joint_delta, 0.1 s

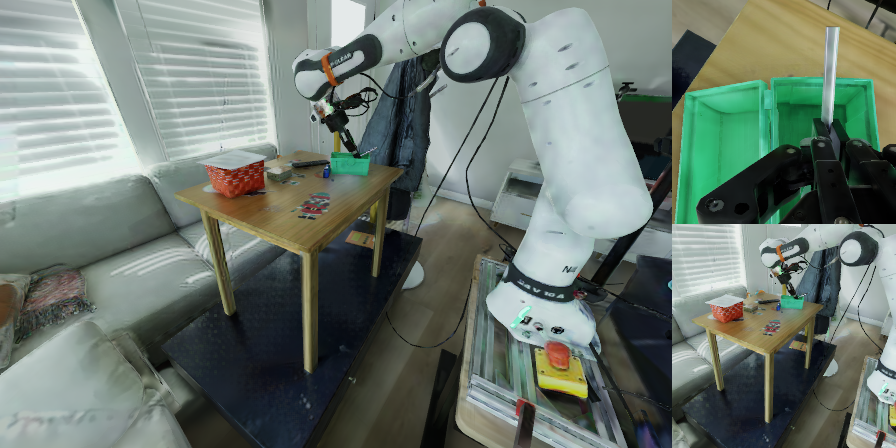R joints 0 31 -13 -75 -14 81 -40, 565 -190 61, -49 -25 -84, -47 88 1, 7. Camera 192 601 302, 43 -74 -52, -86 -51 1

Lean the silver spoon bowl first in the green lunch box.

R497492502478506531506493
